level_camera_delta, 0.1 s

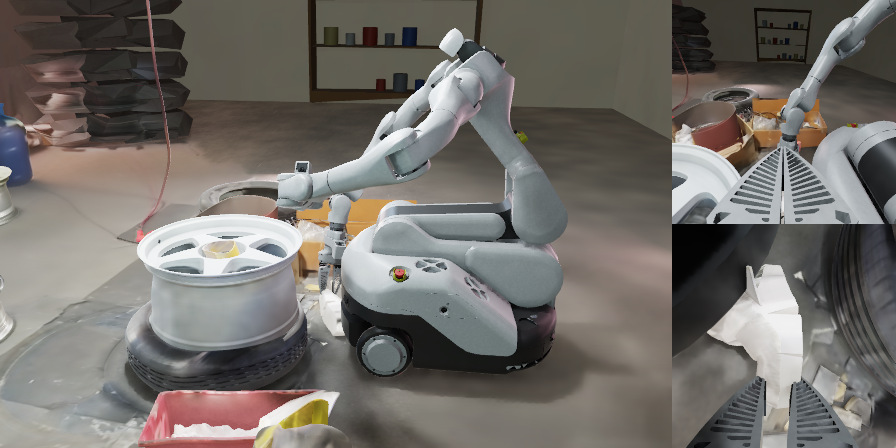R -29 991 1962, -13 96 -24, -96 -18 -19, 33. L -67 563 1748, 15 38 91, 99 -3 -15, 0. Camera 1073, 0 34 94, 100 0 0

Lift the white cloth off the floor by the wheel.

R493501511500506500489 L500500500
